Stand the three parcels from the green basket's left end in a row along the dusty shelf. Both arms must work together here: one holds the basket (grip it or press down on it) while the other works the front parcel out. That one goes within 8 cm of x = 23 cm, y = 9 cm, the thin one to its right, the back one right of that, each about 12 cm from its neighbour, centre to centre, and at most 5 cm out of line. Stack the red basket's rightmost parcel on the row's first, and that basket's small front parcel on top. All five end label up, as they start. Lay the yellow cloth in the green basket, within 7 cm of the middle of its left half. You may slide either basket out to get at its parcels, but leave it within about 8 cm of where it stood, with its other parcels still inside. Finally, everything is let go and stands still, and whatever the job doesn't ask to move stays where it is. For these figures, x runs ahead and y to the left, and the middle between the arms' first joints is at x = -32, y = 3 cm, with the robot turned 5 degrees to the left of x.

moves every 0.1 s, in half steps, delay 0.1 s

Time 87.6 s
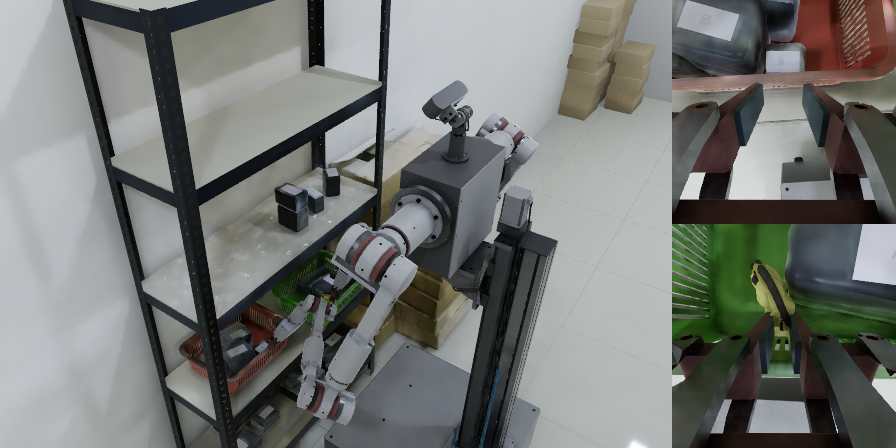C534 R495877673471594519553500585014e606800663 L447864600462587531563500577035e485791487

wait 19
R494486492501502504490
R487474485504502509490
R469480491511500515490
R453488499511498519490
R446496504511498519490
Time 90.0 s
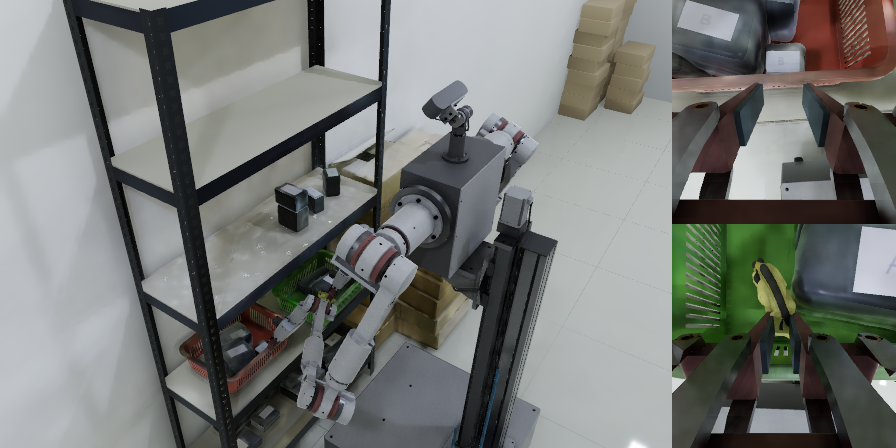C534 R491874672464590523554500584013e607800662 L447864600462587531563500577035e485791487

R445502512514498519490
R453510507510498517490
R464518501507500513490
R476522498504500505490
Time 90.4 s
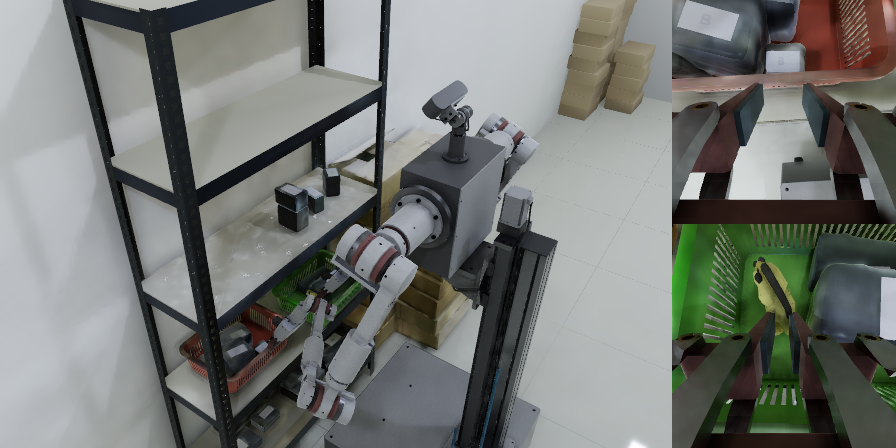C534 R481876674452582530553500585013e606800661 L447864600462587531563500577035e485791487

R484522494
R487522495e480496510
R490524493e481496508
R495514494500500500531
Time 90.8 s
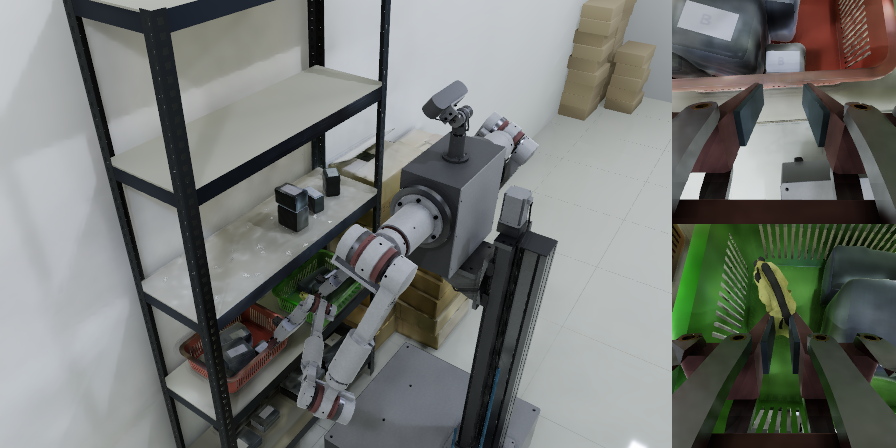C534 R474878673448580532552500585012e602799661 L447864600462587531563500577035e485791487

R503510498499502498531
R508510497499502498523
R499498498500500500506
hold
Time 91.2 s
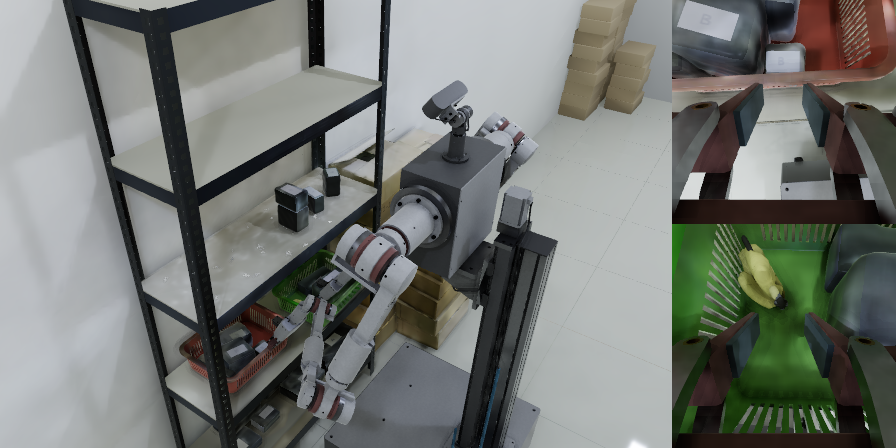C534 R476882672451581531553500585042e601799661 L447864600462587531563500577035e485791487

hold
hold
hold
hold
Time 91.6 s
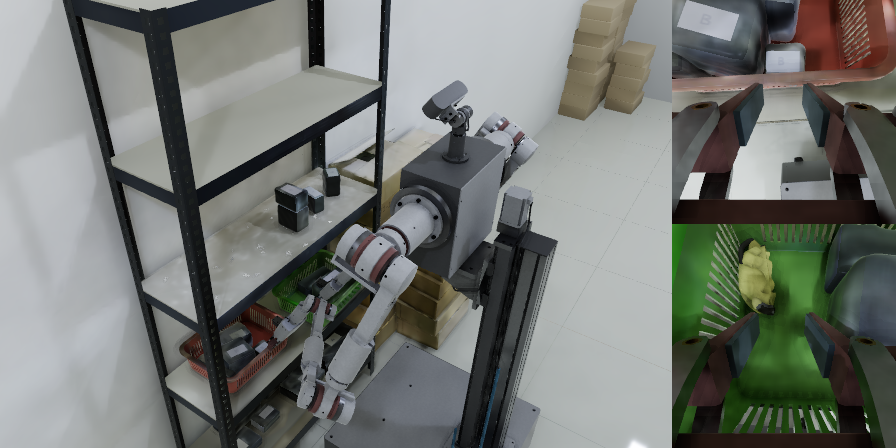C534 R476882672451581531553499585042e602799661 L447864600462587531563500577035e485791487

R508480494
R517462490
R522454486
R527450486
R528446485497498500500
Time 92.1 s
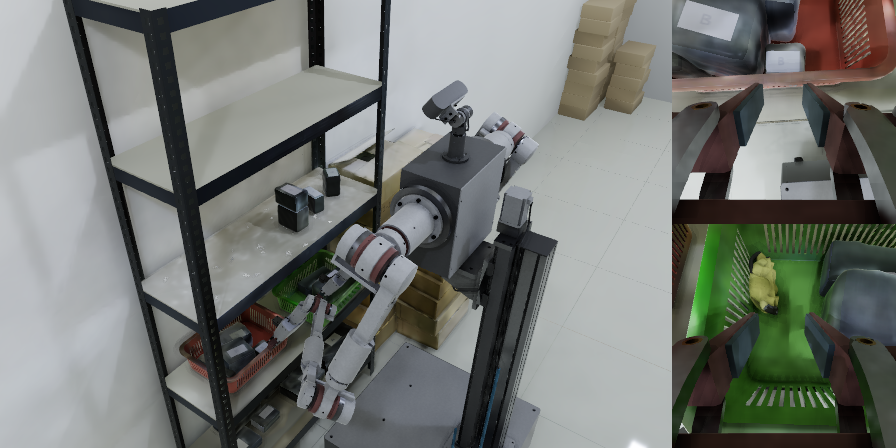C534 R479873669451581531553499585042e605800661 L447864600462587531563500577035e485791487

R534446485496496495500
R529456489496496495500
R521464492496496495500e511502515
R512482496e503500515
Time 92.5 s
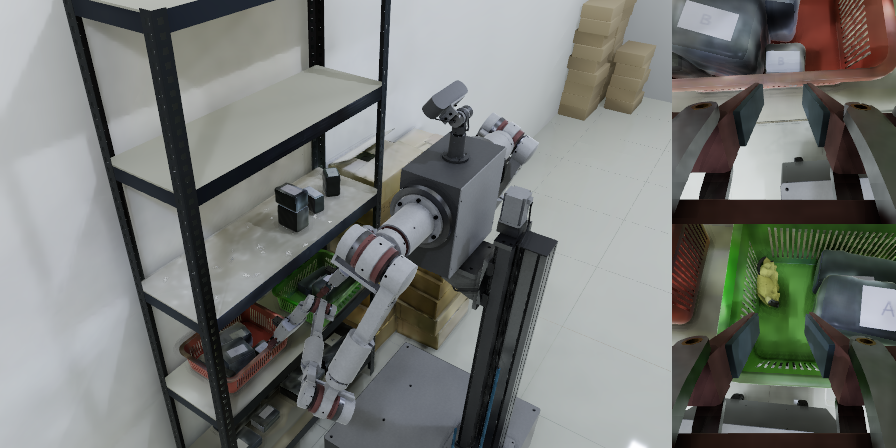C534 R486863666453584528551500586042e610801661 L447864600462587531563500577035e485791487

R501496502
hold
hold
hold
R484512504502498506460
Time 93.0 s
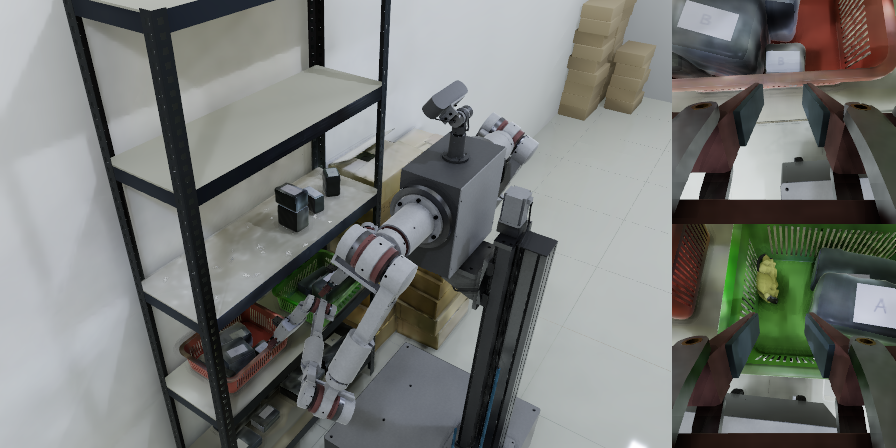C534 R487861666453584527550500587042e610801662 L447864600462587531563500577035e485791487

R465524510505496511460
R459534515507498510471
R450536516508498511490
R451534518508496511500
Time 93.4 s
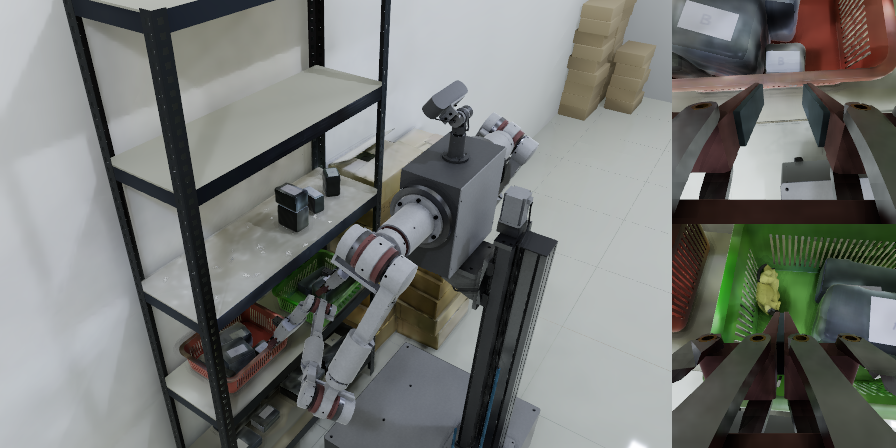C534 R480867669447579530548500587000e609801664 L447864600462587531563500577035e485791487

R453534514505496511500
R462530512504498505500
R469526512
R467522512
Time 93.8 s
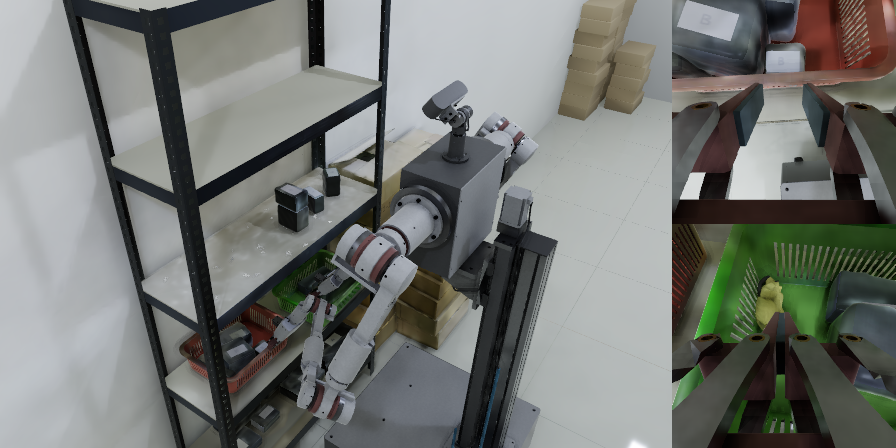C534 R471874672442575531547499588000e603799665 L447864600462587531563500577035e485791487

R468522513
R474524511
R475522510
R485520506
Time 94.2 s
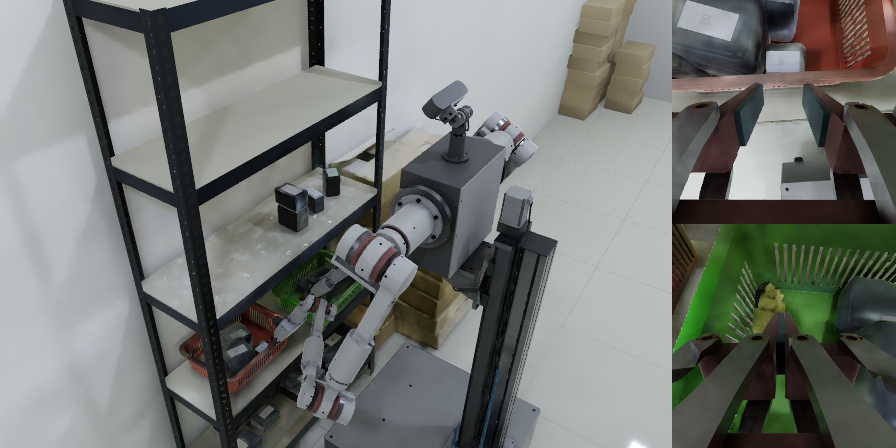C534 R464879675442575531547499588000e596797665 L447864600462587531563500577035e485791487

R492518503
R496510501
Re498500511
Re501500512
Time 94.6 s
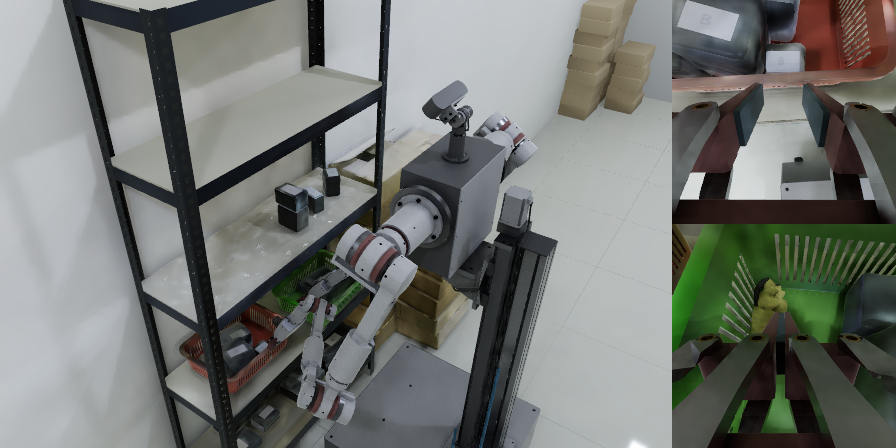C534 R462882675442575531547499589000e593796665 L447864600462587531563500577035e485791487

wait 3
R500502500
R501504502
R501504502
R501504502
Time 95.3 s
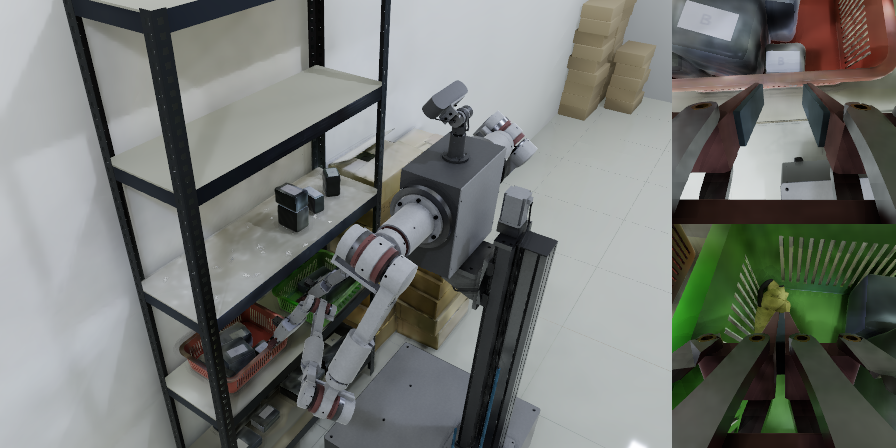C534 R462882675441575531546499589000e592796666 L447864600462587531563500577035e485791487

R500506500
R500506500
R501504502
R501504502
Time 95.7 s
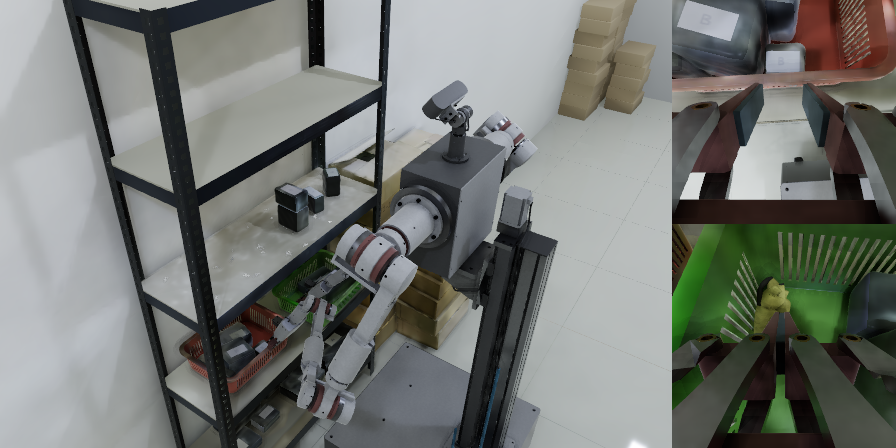C534 R462883675441575531546500589000e592796666 L447864600462587531563500577035e485791487

R503506500
R501506502
R500506500e498498514
R500500500
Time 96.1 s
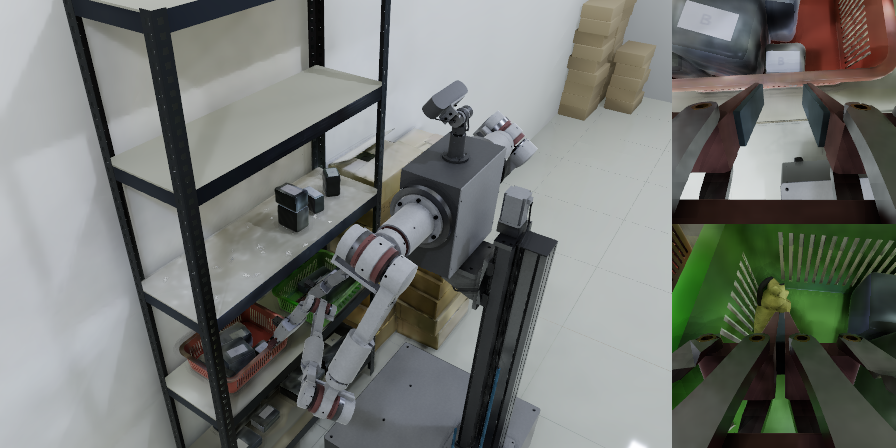C534 R461883675441574531546500589000e592795666 L447864600462587531563500577035e485791487

R500500500
hold
hold
hold
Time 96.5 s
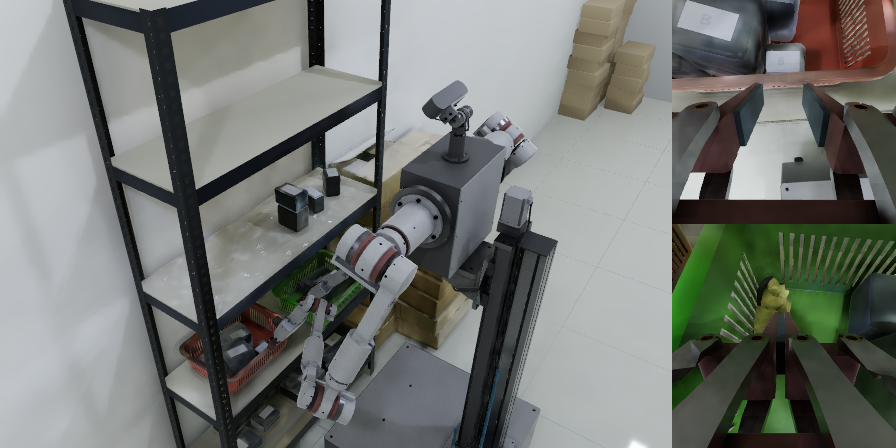C534 R461884675441574531546500589000e591795667 L447864600462587531563500577035e485791487

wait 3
R510502497500502500500
R521502495500506500500
R525502494500506500500
R525504494499506498500
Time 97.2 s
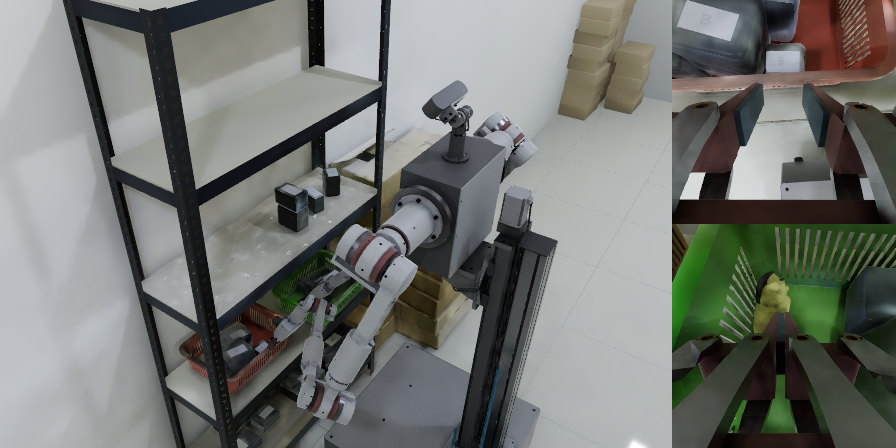C534 R464883675441574533548500588000e593796666 L447864600462587531563500577035e485791487

R525502494497506500500
R525502494498506501500
R525504494
R524502492500504500500
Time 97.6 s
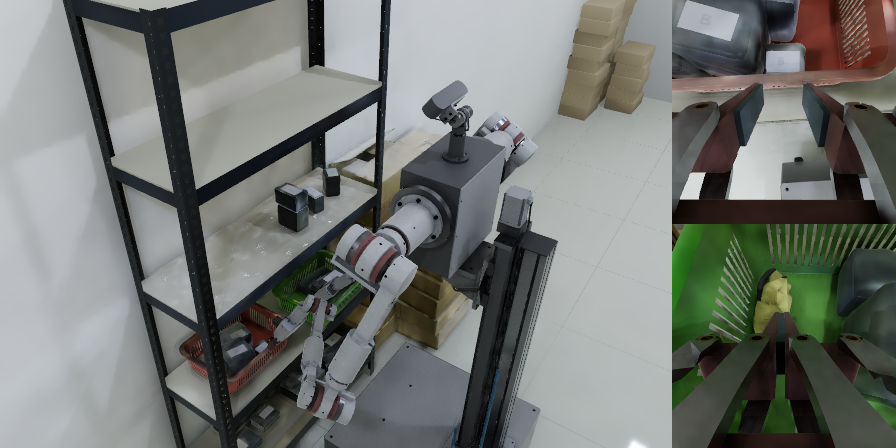C534 R469884673442574535552501585000e597798665 L447864600462587531563500577035e485791487

R515498497
R504492499e499500513
R504476499e504500516
R506462498
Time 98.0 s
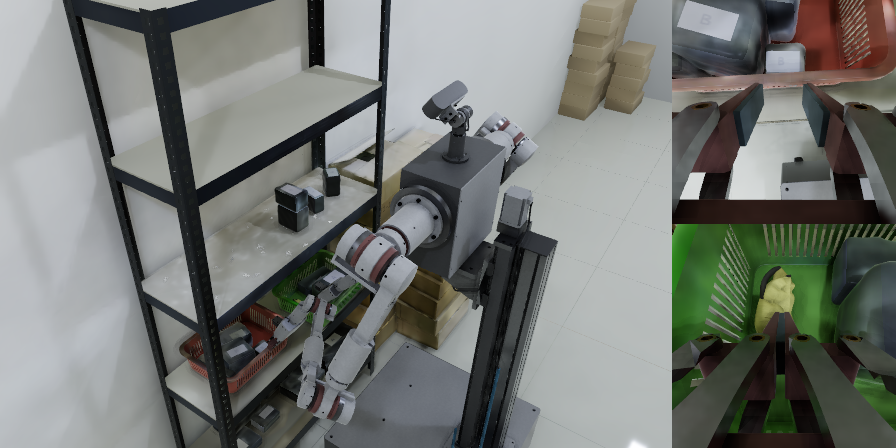C534 R473883673444575536554500584000e600799665 L447864600462587531563500577035e485791487

R510454493500500500514
R516454491499500498507
R528452487496498495517
R538454485496496491511
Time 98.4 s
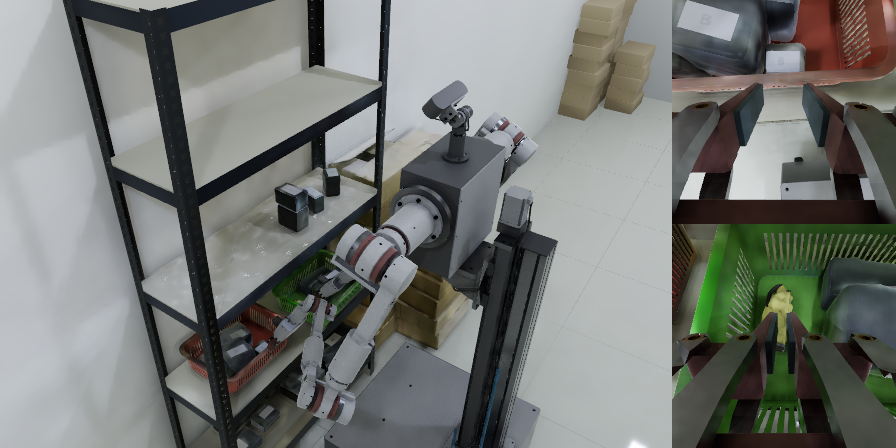C534 R476873671445576535554500584009e604800667 L447864600462587531563500577035e485791487

R538454485493494490524
R538454485494494492517
R533464488495496494518
R525474490496498495510
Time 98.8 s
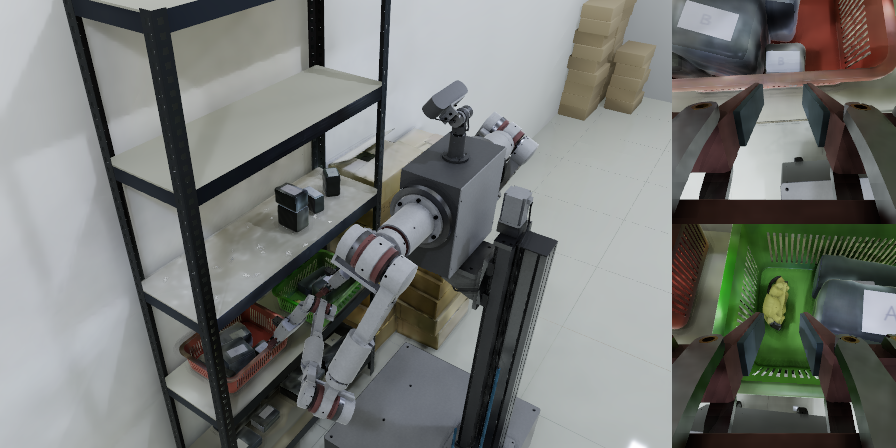C534 R484864667450581530550500586035e609801669 L447864600462587531563500577035e485791487

R510484497499500498506
R500496500
hold
hold
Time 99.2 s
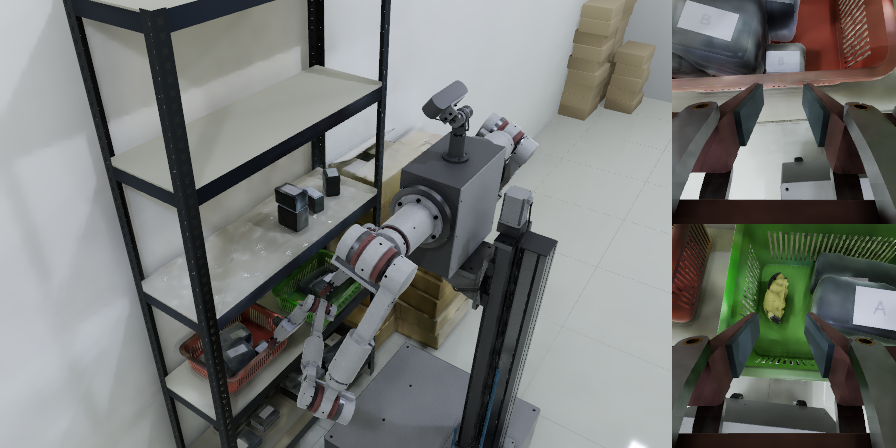C534 R487861666451582528550500587042e611801669 L447864600462587531563500577035e485791488

hold
R515486489500496500500 L482504516
R531474478499492498500 L462506530
R555462473499486498500 L454512535
R572452473500482500500 L454518538
R589456500500480497500 L466534525
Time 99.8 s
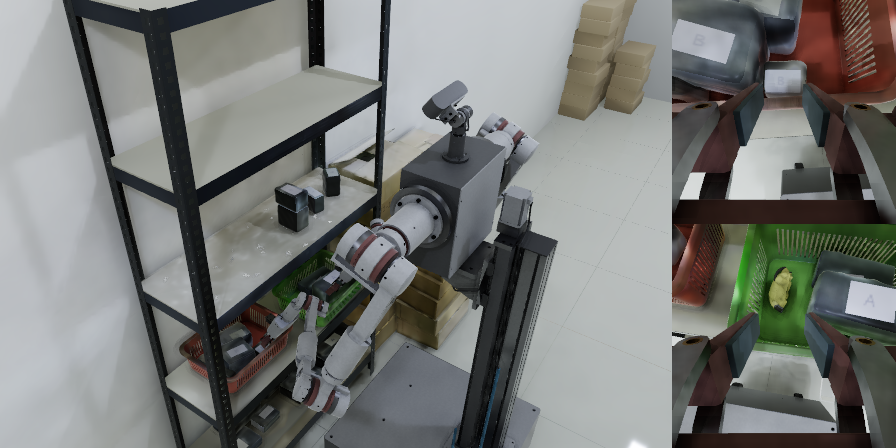C534 R493856663450583525544500590042e616802670 L441865605462587531564500577035e482791492

R599460525500478497500 L481544514e514510522
R598468548502480499500 L492536506e518510514
R596474559500482497500 L500524503
R582478552499484498500 L499518498
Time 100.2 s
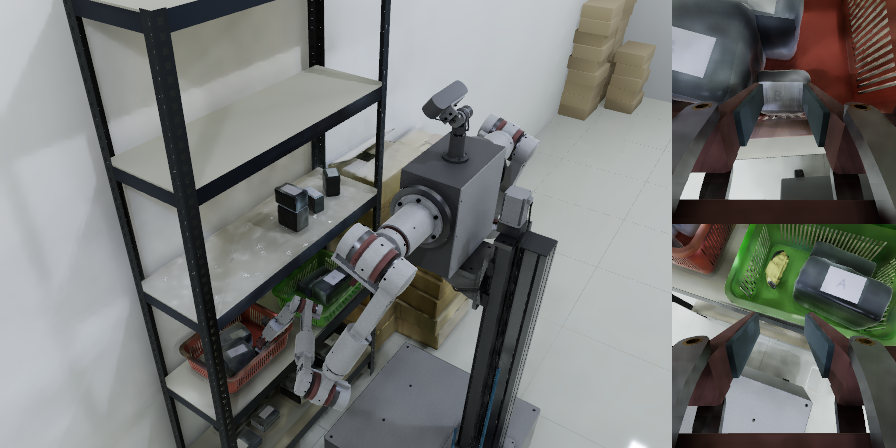C534 R516846666448584515527500596042e637800684 L436873610462587532564500577035e483792498

R569482549502488499500 L499514498
R551490537502492499500e560478528 L500508500
R534492523500494500500e543486511
R519496509
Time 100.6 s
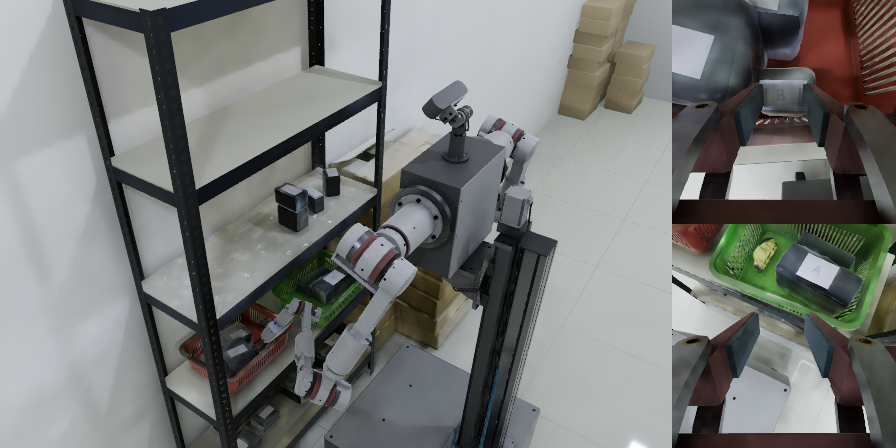C534 R529843675447584510518500598042e652795695 L435875610461586532564500577035e483793498

R505500504
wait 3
L502500499
hold
L505500511
L510500525
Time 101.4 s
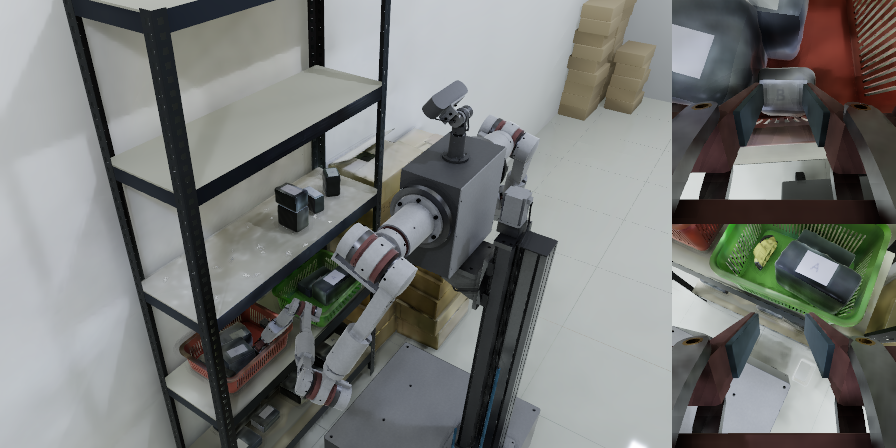C534 R531843676447584509518500598042e654794696 L435875610461586532563500577035e483793499

L512500531
L509500530500502500500
L506500533
L505500531500504500500
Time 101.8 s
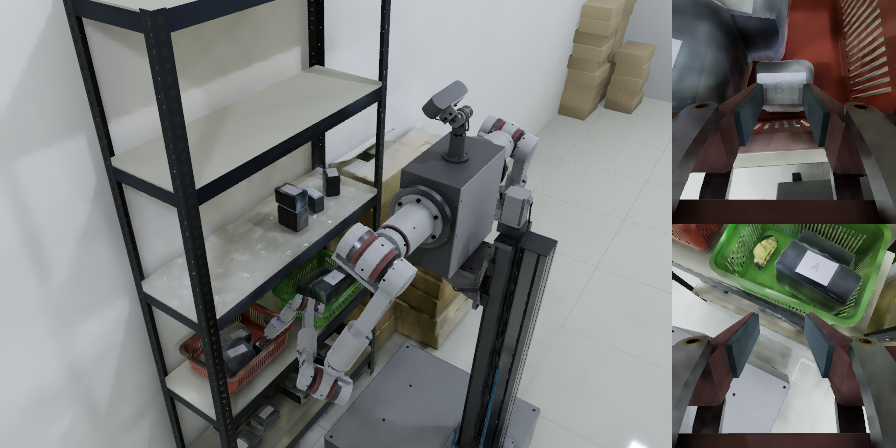C534 R531843676447584509518500598042e654794696 L438876616461587532564501577035e484793504

L504498529
L500498527
L500496517
L501492504
